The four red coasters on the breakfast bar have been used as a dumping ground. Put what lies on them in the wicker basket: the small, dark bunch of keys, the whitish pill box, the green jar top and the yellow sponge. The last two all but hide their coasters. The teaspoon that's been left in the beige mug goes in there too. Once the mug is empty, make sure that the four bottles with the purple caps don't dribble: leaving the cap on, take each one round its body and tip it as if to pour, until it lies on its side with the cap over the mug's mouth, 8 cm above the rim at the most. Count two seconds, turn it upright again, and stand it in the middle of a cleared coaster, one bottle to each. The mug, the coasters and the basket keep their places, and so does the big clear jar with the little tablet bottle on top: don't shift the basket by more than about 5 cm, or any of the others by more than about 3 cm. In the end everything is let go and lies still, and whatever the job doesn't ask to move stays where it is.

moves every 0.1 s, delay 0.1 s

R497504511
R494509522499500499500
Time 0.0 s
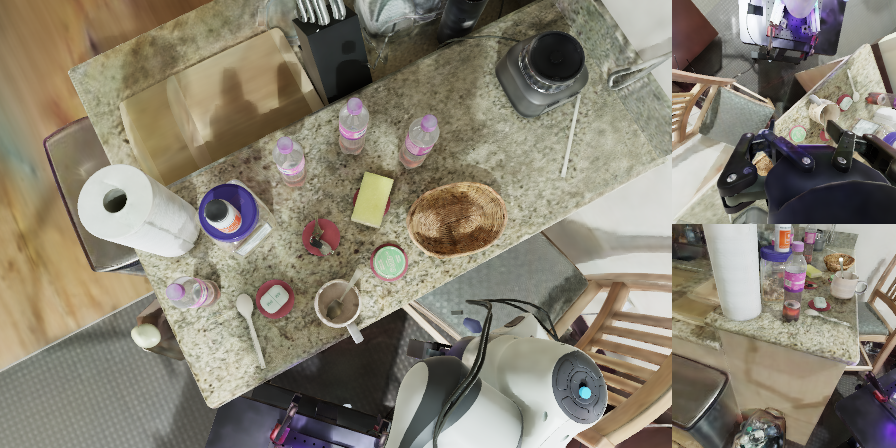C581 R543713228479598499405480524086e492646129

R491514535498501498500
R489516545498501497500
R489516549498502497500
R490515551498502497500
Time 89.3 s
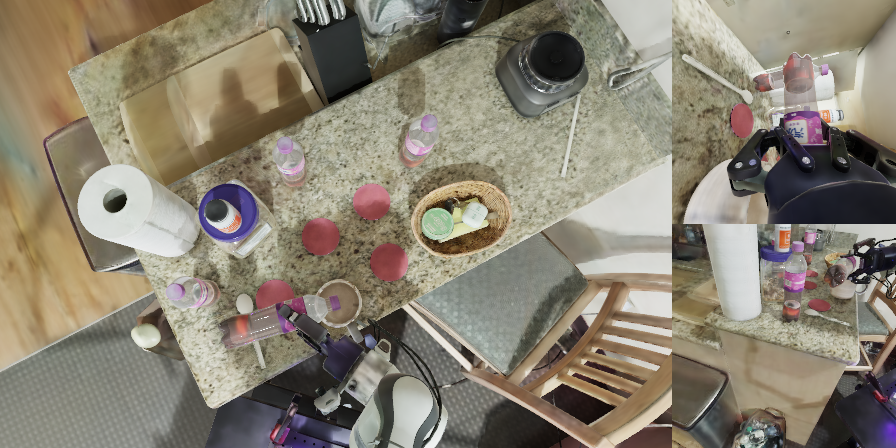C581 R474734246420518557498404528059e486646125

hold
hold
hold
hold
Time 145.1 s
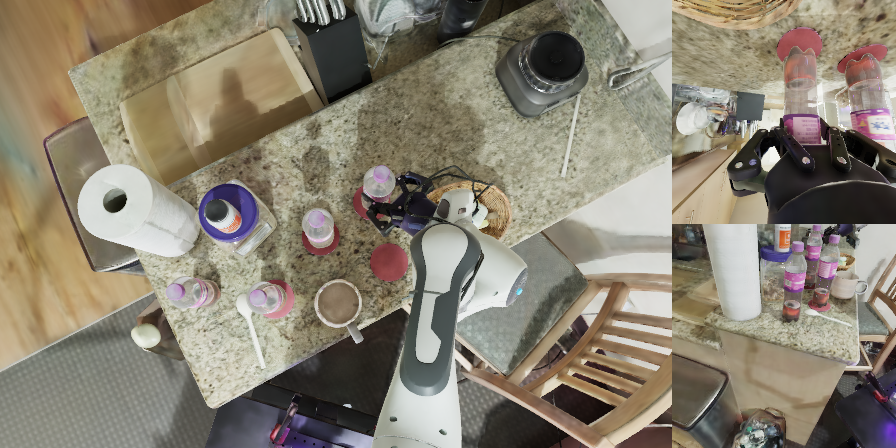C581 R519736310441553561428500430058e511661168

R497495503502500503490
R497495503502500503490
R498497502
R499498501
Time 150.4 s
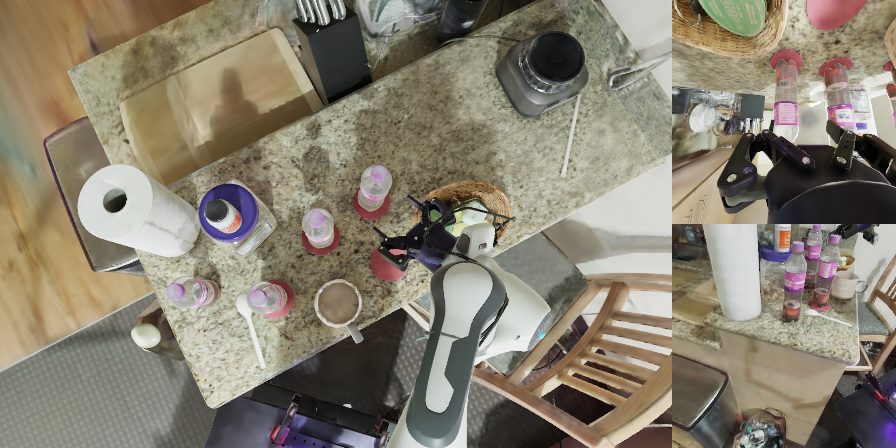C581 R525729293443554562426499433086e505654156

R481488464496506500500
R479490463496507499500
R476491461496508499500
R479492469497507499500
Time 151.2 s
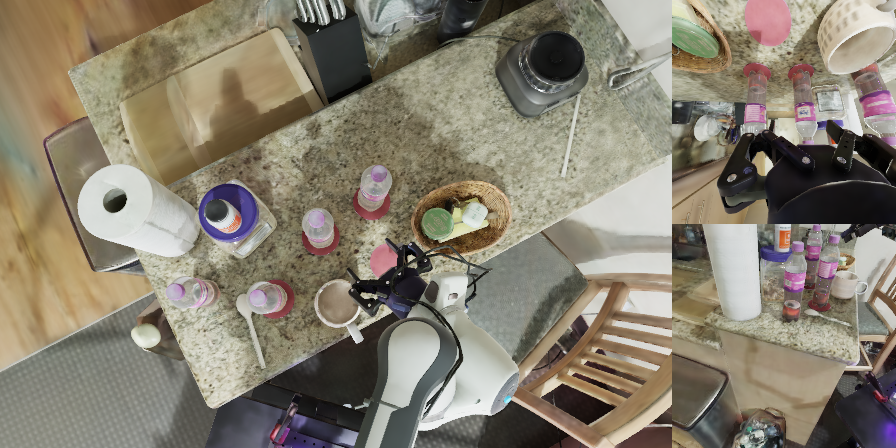C581 R513724272451561562420495440086e485647136

R473492473498506499500
R471491473498507499500
R467491470498507498500
R473492477499506498500
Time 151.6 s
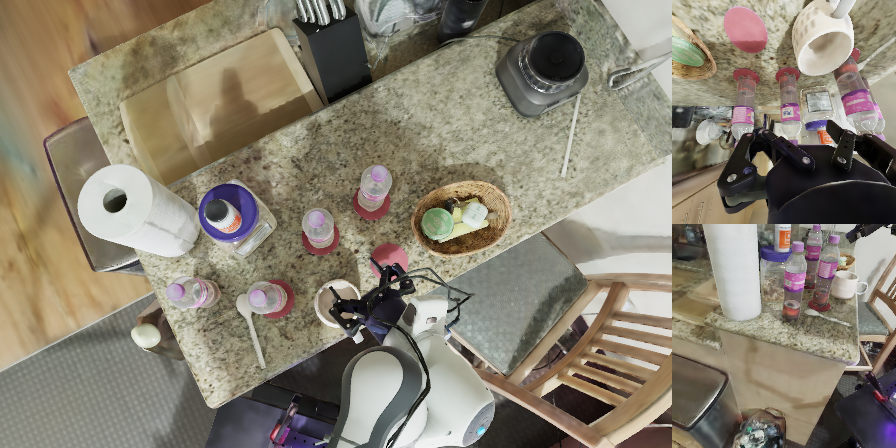C581 R505722263454564561417494444086e475647126

R470492476500506498500
R468492475500507499500
R464493473500507499500
R471494479500506499500
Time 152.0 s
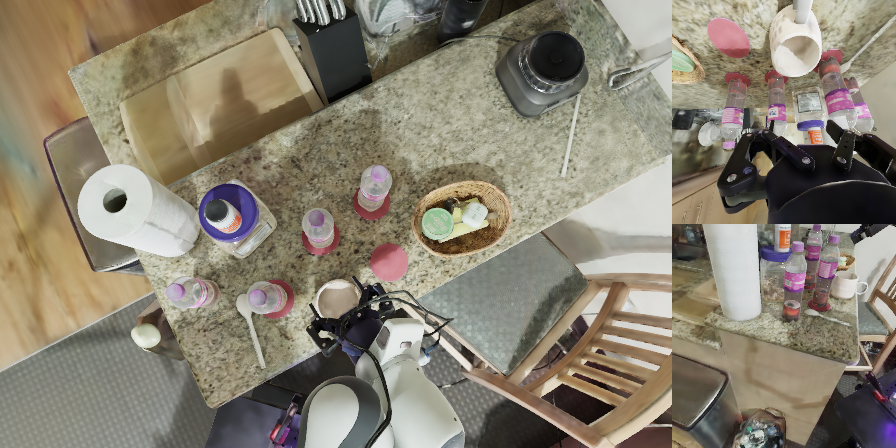C581 R497720255458566562415494448086e466650115

R469493479501506498500e472520459
R467493478502506498500e473524456
R462493477502507498500
R469494482502506499500
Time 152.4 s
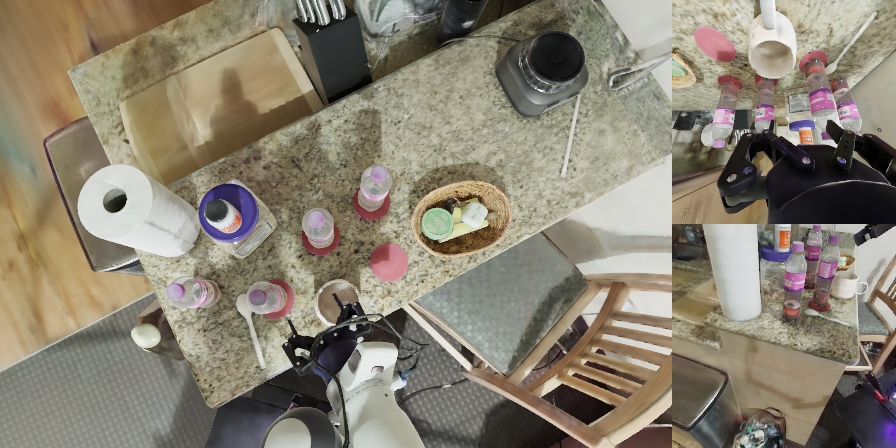C581 R487719248462567564412496452086e458655103

R467494481503506498500
R465494481503506498500
R460495480504506498500
R467496485503505499500
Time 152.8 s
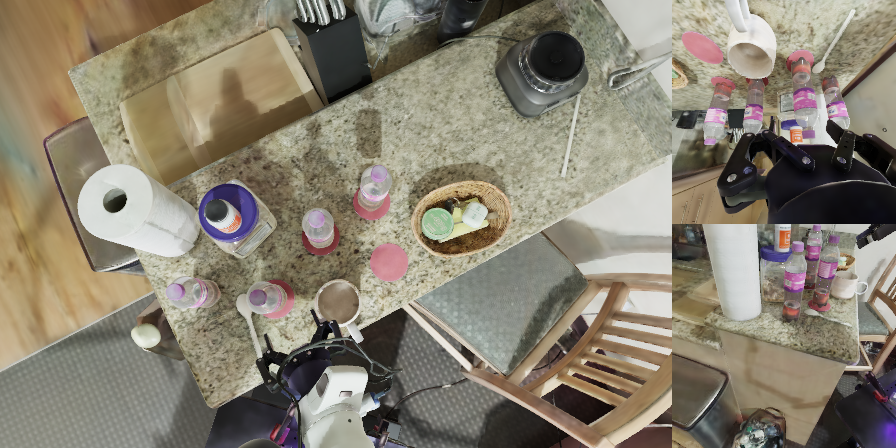C581 R477718242465566566410497456086e452663091

R465497486504506499500
R463498487504506499500
R457500487504507499500
R464500490503505499500
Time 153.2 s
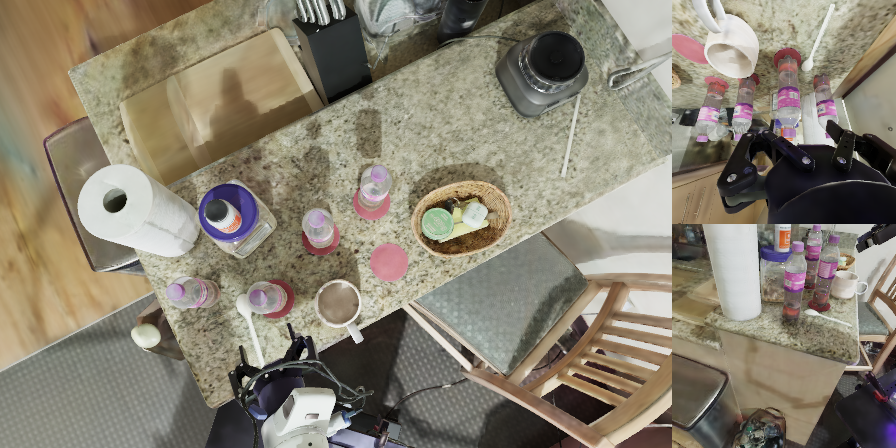C581 R467717237469565570408499460086e448673080

R462502494503506499500
R460504498503506499500
R454507500503507499500
R462506502502505500500
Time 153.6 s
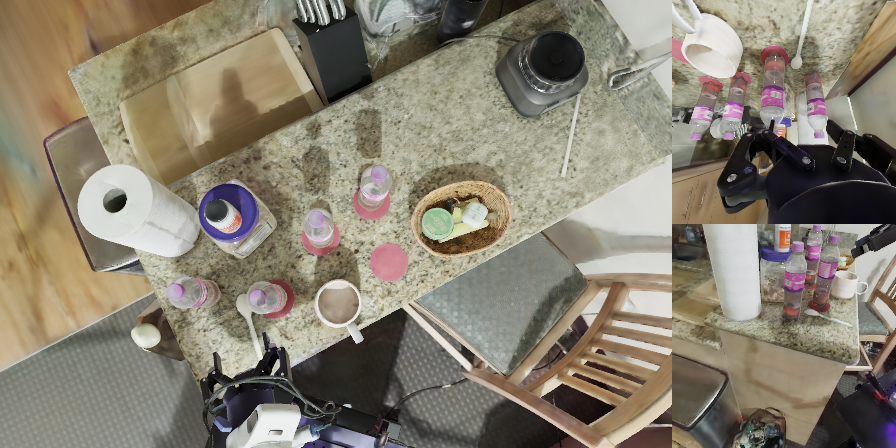C581 R458718234473563572406501465086e446681073

R462509506502505500500
R460512512501505501500
R455516516501505501500
R460513516500503501500
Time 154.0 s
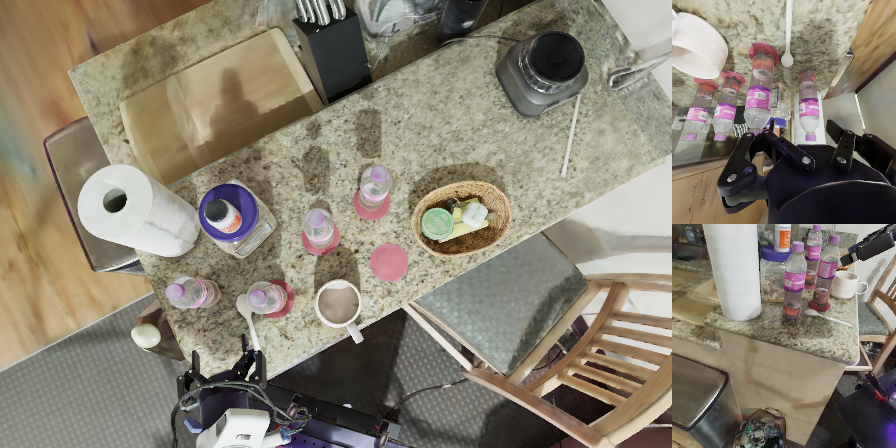C581 R447721234478562576404502471086e444687070

R462514520499502502500
R467514524499502502500
R470516527498502502500
R472516528498502502500
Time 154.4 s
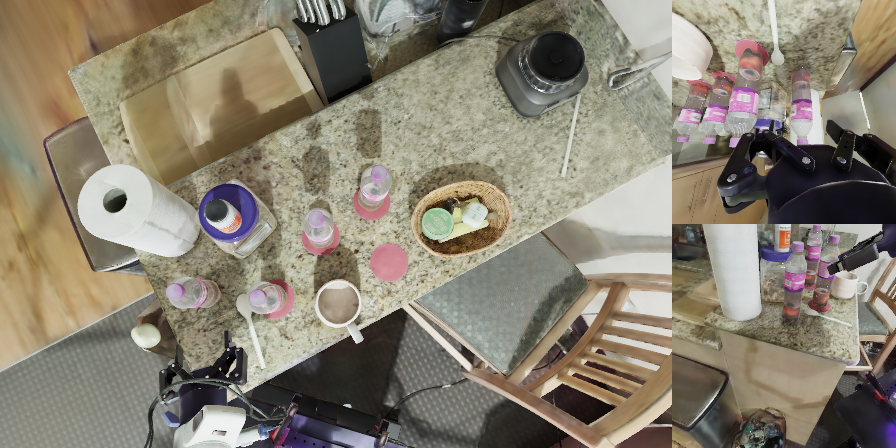C581 R439724236481560577403503474086e442688071

R475513525498501503500
R478512523498500503500
R480511521498499502500
R481511520
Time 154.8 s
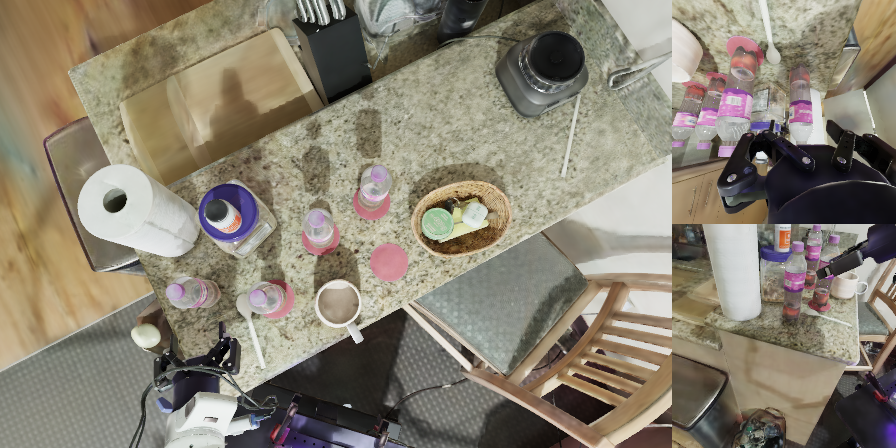C581 R436727240482561578403502476086e438687075

R481510520
R482510519
R482510519
R483509518
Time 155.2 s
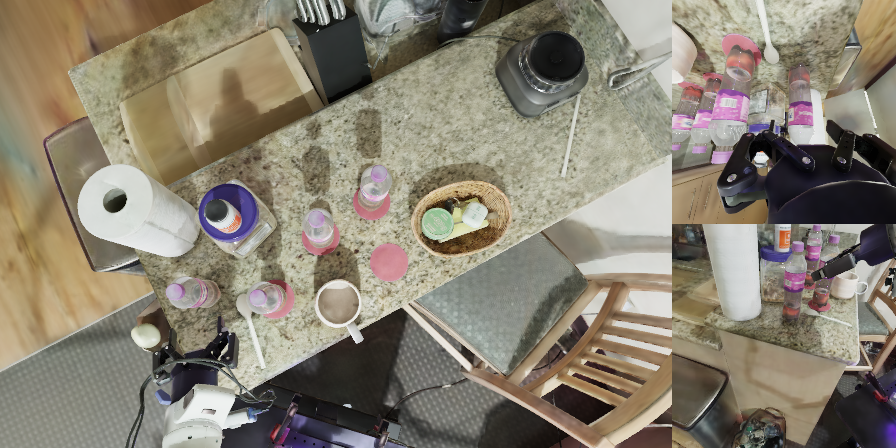C581 R435729243483561577403502477086e436685078

R483507516
R484506514
R484505512
R485505511
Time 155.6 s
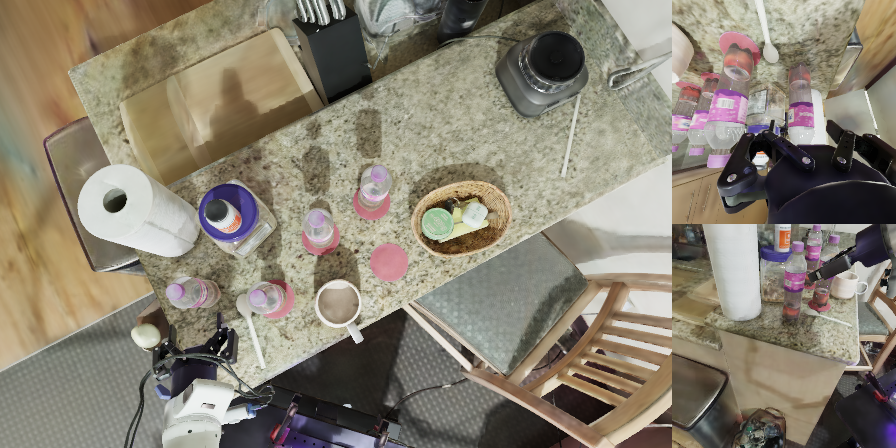C581 R434730244483561577403502477086e435684080

R485505511
R485505511
R488504510
R492503508
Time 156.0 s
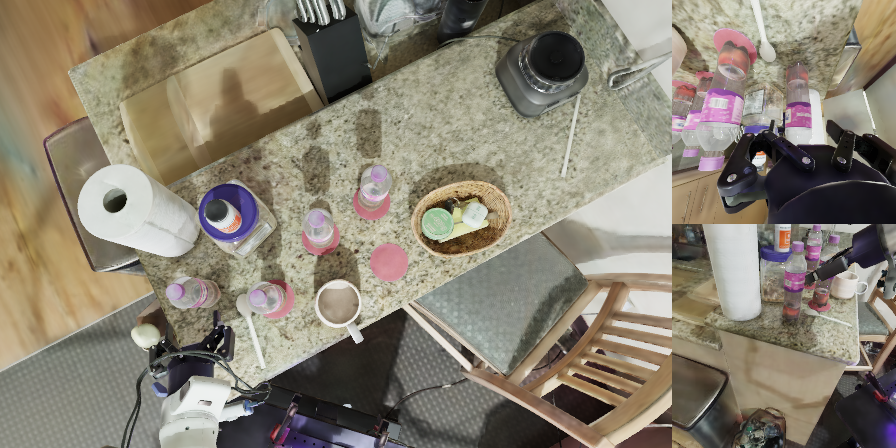C581 R433731245482561577403501476086e435684081

R496501504
hold
hold
R500500497
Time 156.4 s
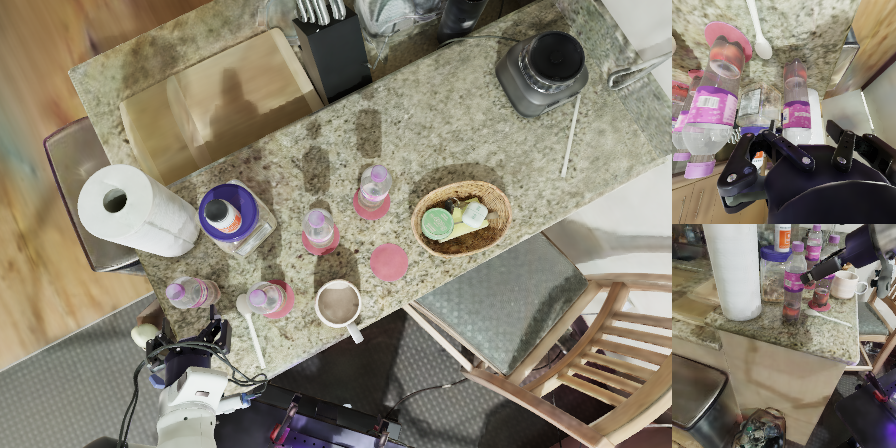C581 R431731248481562576403500475086e434681085

R501499497
R501499497
R501499497
R501499497
R501499497
R501499497
R501499497
R501500497
R502501498
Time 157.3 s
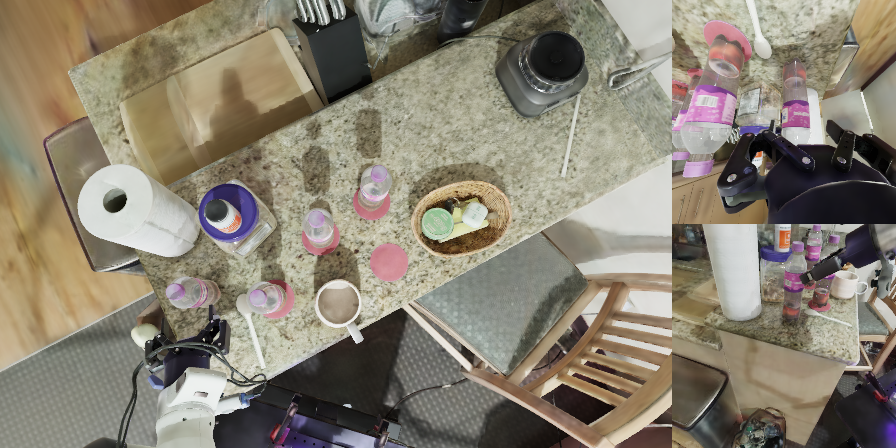C581 R430731247480561576403501475086e434681085

R502501499
hold
hold
hold
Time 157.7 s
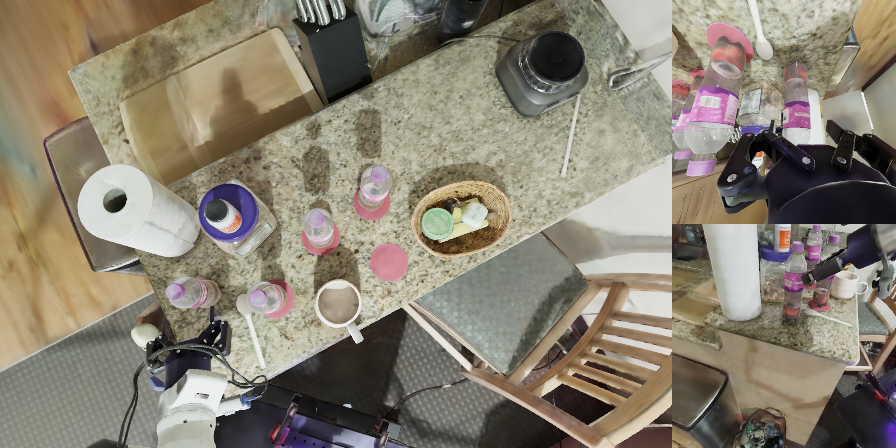C581 R431731247481561577403501475086e434681084

hold
R498507508
R497514515
R497514516
R497516521
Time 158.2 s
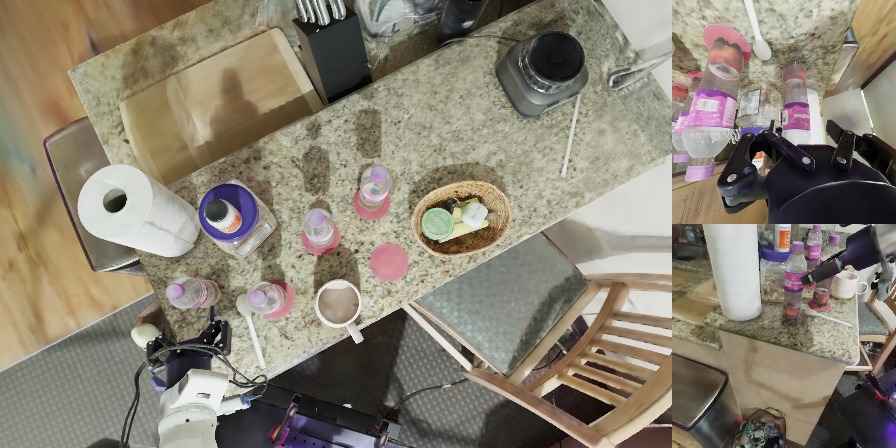C581 R430732247480561577403500475086e434682084

R495514524
R494514525
R494512523
R494510521
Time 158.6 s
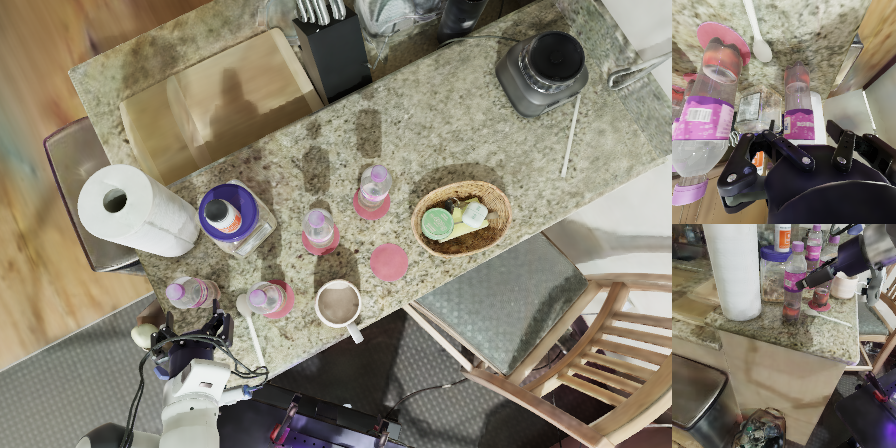C581 R430737251481561577403500476086e430682089

R494508519
R493507518
R493506516
R494506516
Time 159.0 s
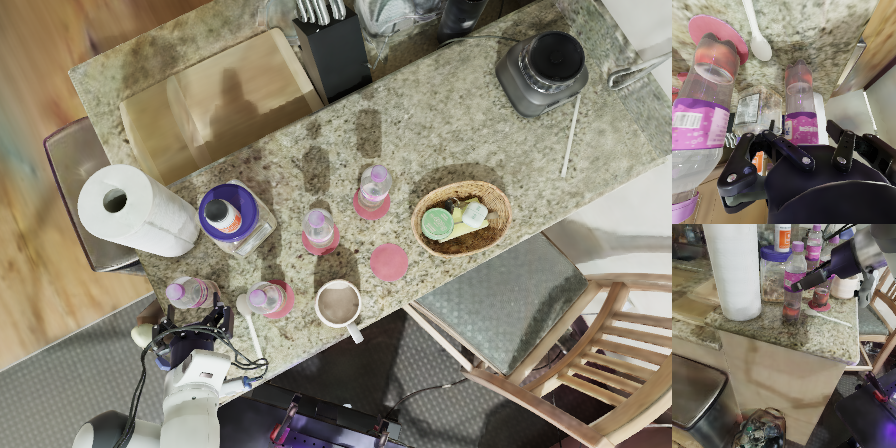C581 R430739254481561577403500476086e428682093

R494506516
R495505514
R496504512
R496503511
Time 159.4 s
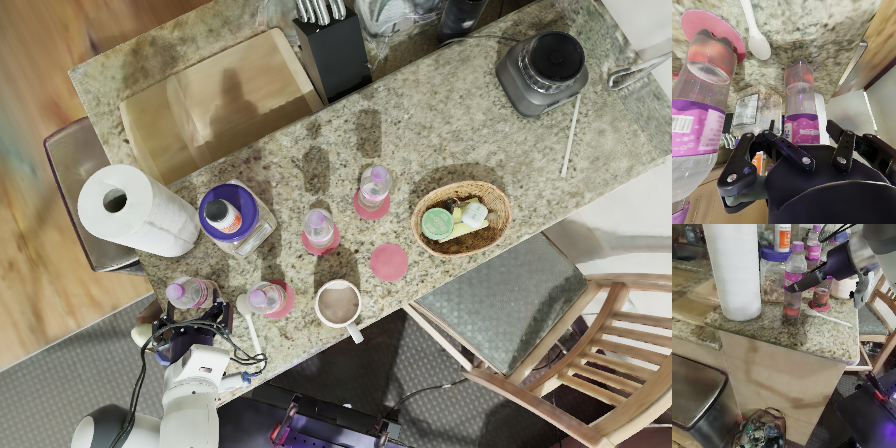C581 R429741255481561577403500476086e426682095

R496502510
R496502509
R496502509
R497501508
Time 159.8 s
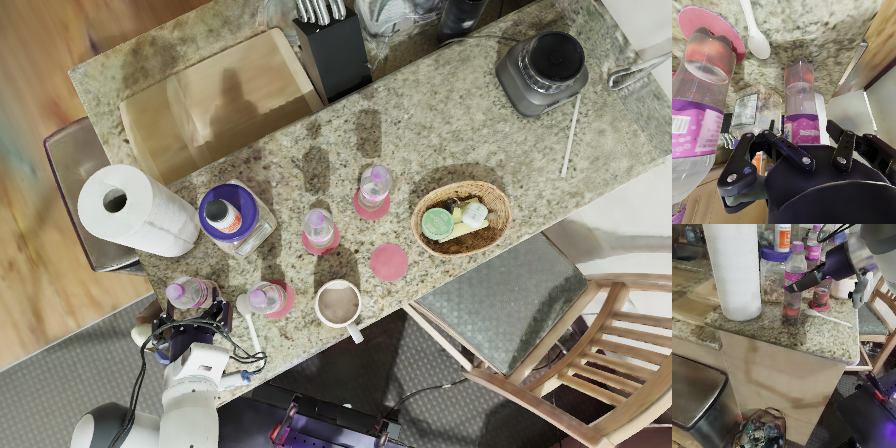C581 R429741256481561577403501475086e426682096

R499501506
R499500504
hold
hold
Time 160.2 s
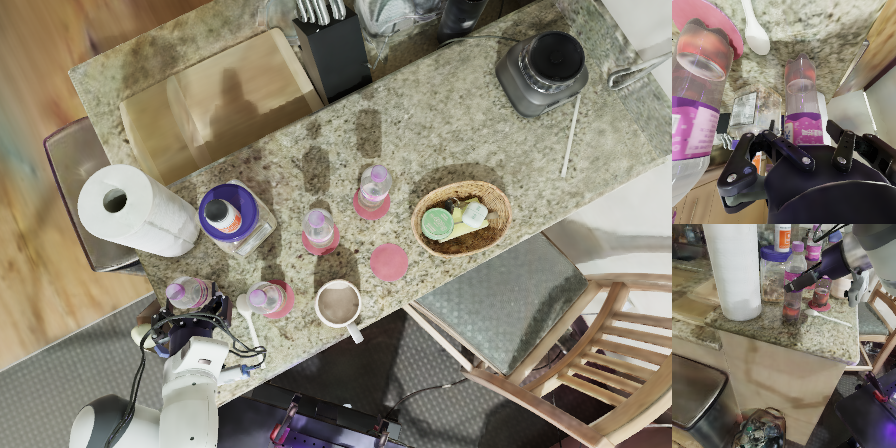C581 R428741259480562576403500475086e426680099

R500500498
R500500498
R500500498
R500500498
R501500498
R501499498
R501499498
R501499498
R501499498500501500460
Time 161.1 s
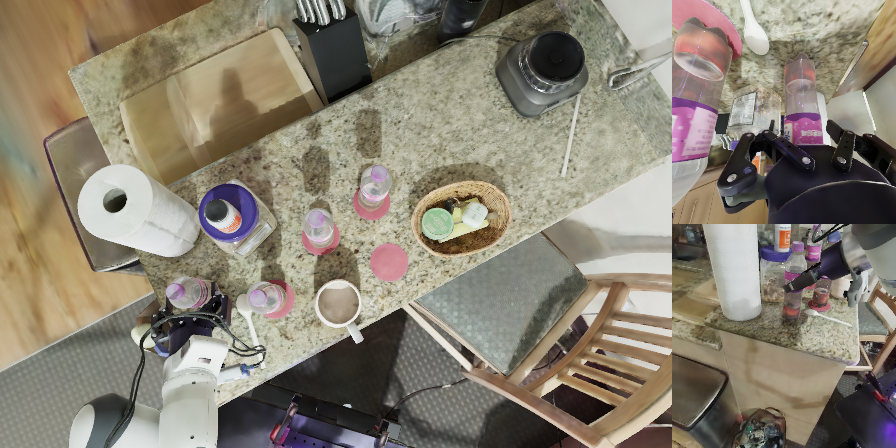C581 R428741259480562576403500475086e426679099

R501499498500501500460
R501499498500501500460
R501500498500501500460
R501500498499501501460
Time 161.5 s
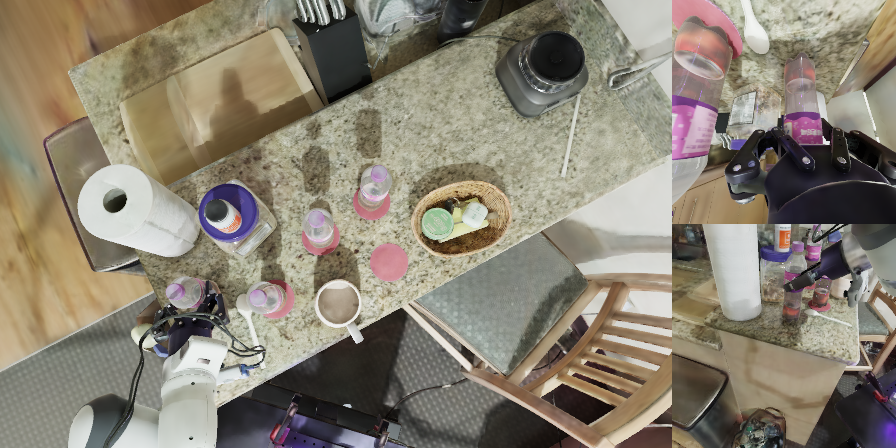C581 R428741259481561577403501475062e426680099

R501500498499501501460
R501492496498500502460
R500484494498500502460
R500480485494499507490
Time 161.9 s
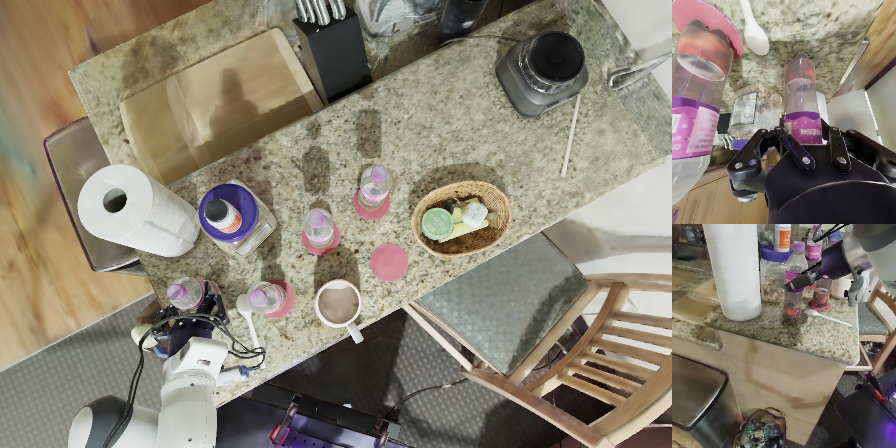C581 R428740258481562576403500476059e427680098

R499479477491498511490
R501483467487498516490
R504488461484497519490
R509492457481498521490
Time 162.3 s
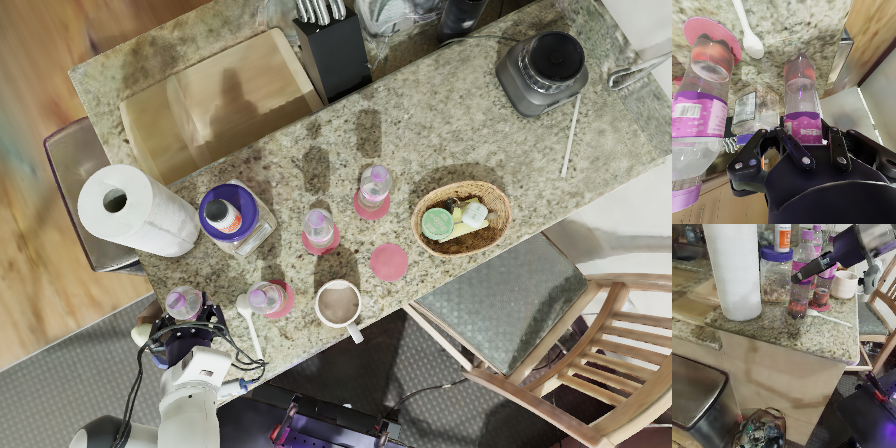C581 R429733251475565572403489477059e433677092

R513495456480498521490
R520496458481498521490
R524496460482498520490
R519497471487499514490
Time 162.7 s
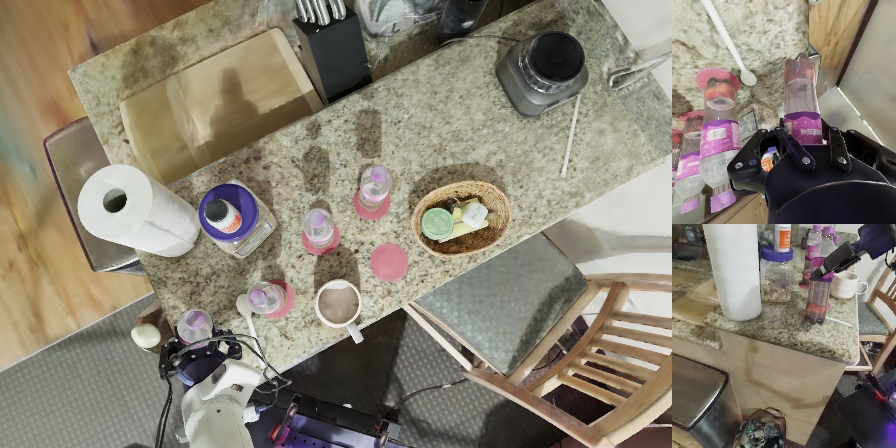C581 R434731239461570559408465480059e444673084

R522496473487499514490
R525496472486499514490
R522495477488499512490
R528494479487499513490
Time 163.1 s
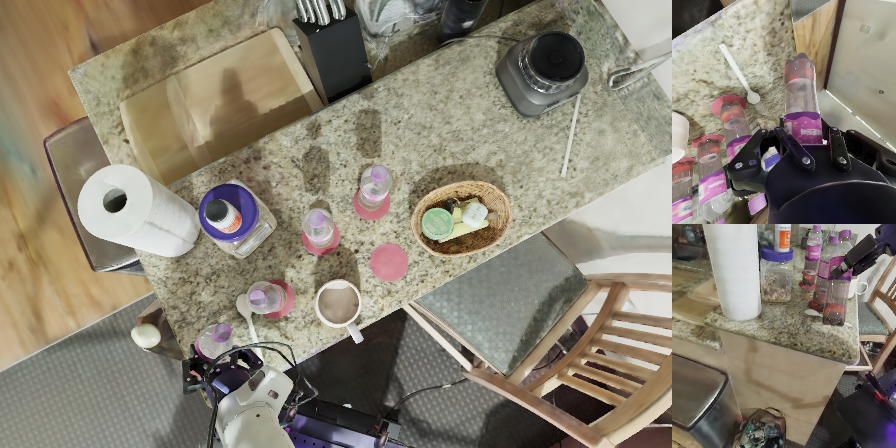C581 R440731231451572550414452485059e449671082

R532495480486499515490
R526495486489500512490
R531497491487500514490
R535498494485499515490
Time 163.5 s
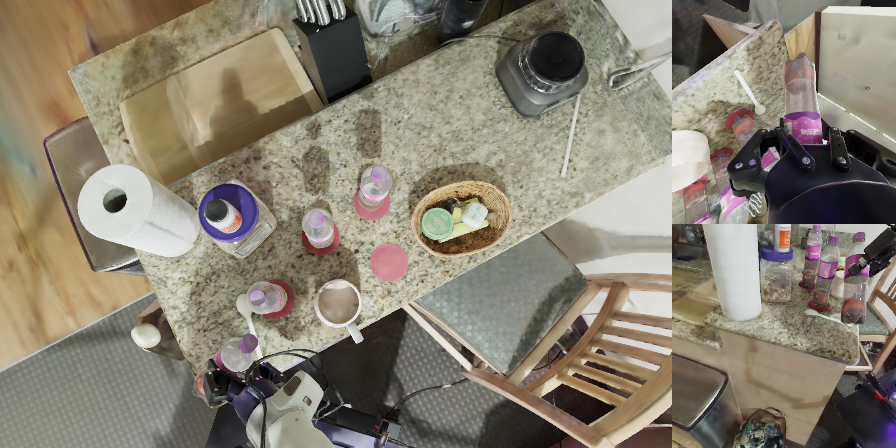C581 R448730224442570542421440492059e452669083

R540499498482498518490
R543497504481499520490
R543497513480498521490
R542498519480498522490
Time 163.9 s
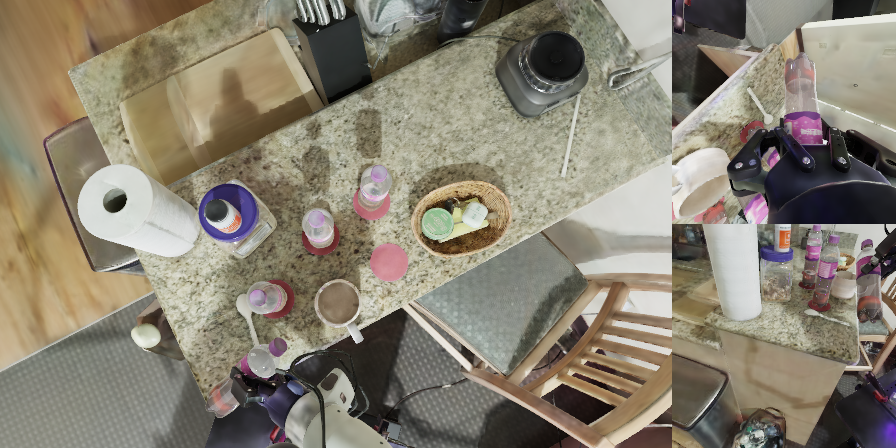C581 R459732219432566530431427504059e456660093

R539499524480498522490
R537501528480498522490
R528499524485497517490
R525500524487497516490
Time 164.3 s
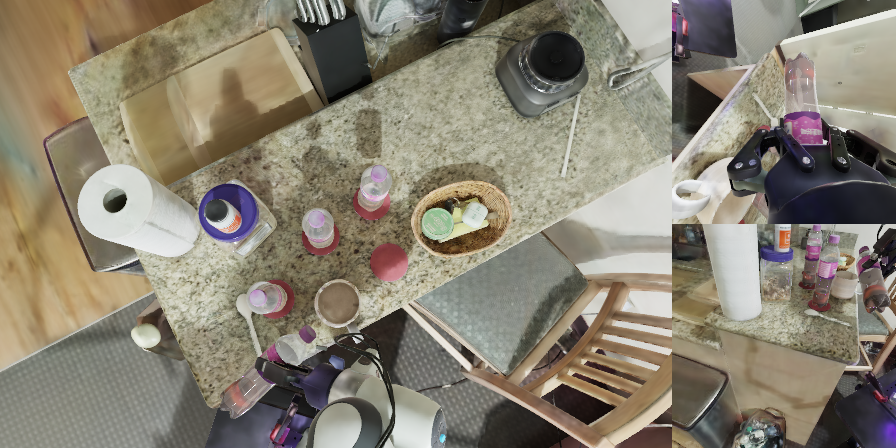C581 R469733223420557519446418519059e468650112

R522499522488497514490
R521497519488498514490
R518496515491498511490
R518496514492498510490
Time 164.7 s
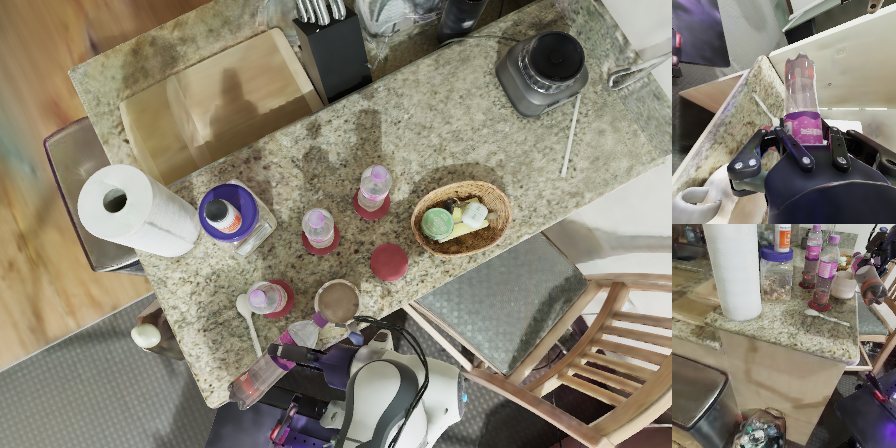C581 R472735227414550513454415527059e478646125

R516496512493498509490
R516496511493499509490
R516496511493499509490
R514496509495499507490
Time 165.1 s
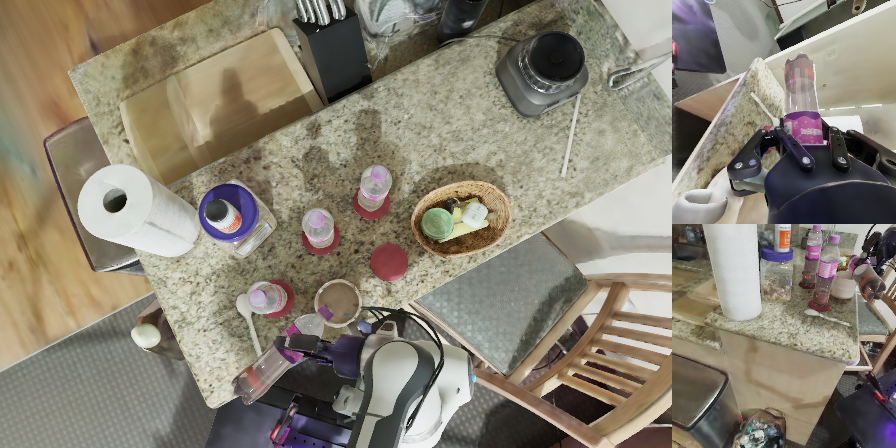C581 R475736230411545509460414533059e485646133

R514496509495499508490
R514496509495498508490
R514496507496498507490
R513496506497499506490
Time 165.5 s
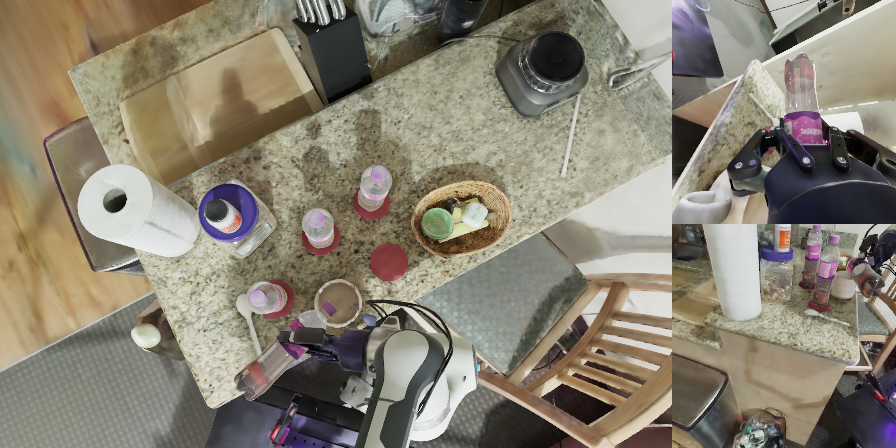C581 R476736231409541507464414537059e489647137

R512495505498499505490
R510494503499499504490
R510493502499499503490
R509493502499499503490
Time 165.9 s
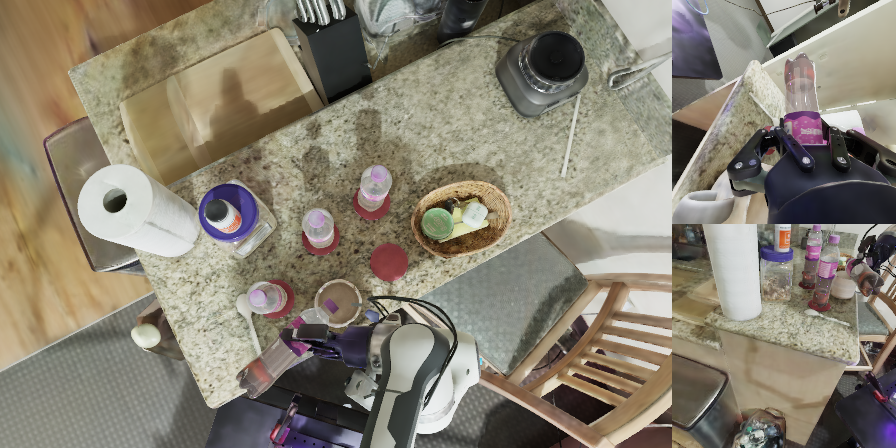C581 R477737233408538505467414539059e491647140

R509495502
R506497502
R503500501
hold
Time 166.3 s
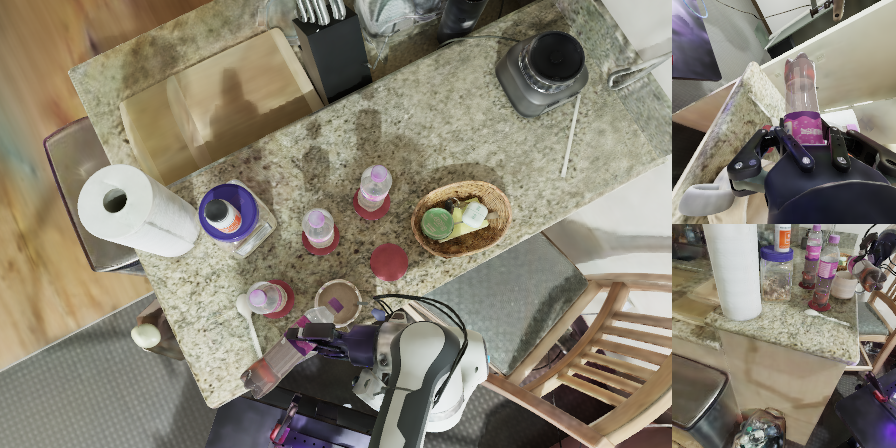C581 R479735233407536505468414539059e493648141

hold
hold
R498499499
R498499499
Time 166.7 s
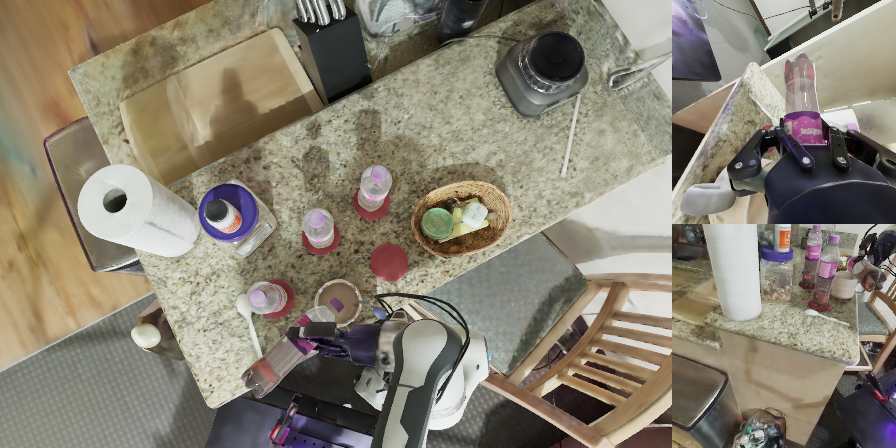C581 R479735233407536504469414540059e493648142

hold
hold
hold
hold
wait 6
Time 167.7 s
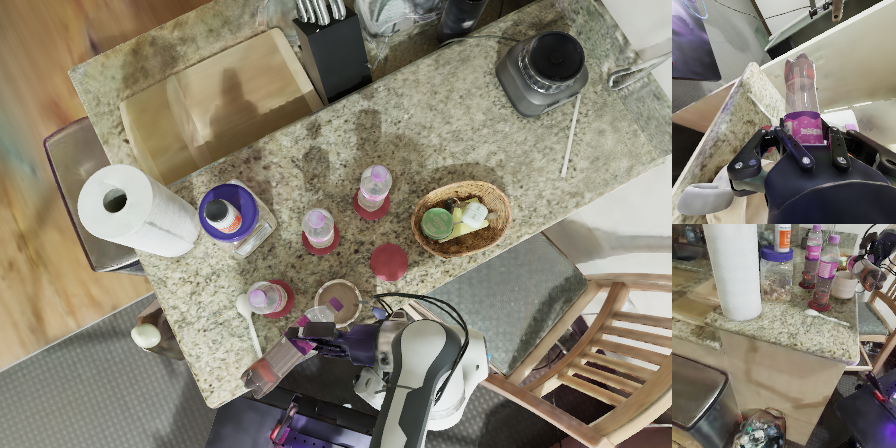C581 R479735233407536504468414539059e493648142

R500502499
R500502500
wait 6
R505496503504501497490
R509491506507501494490
R517482511512502490490
R524475515516502486490
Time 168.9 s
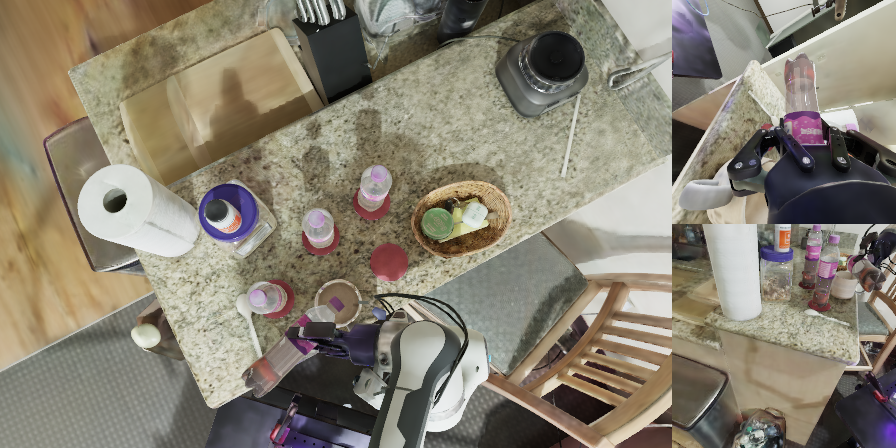C581 R480734234408538506467413537059e492647141

R530471519519502483490
R534470522520501482490
R536471524520501482490
R537473526520500482490
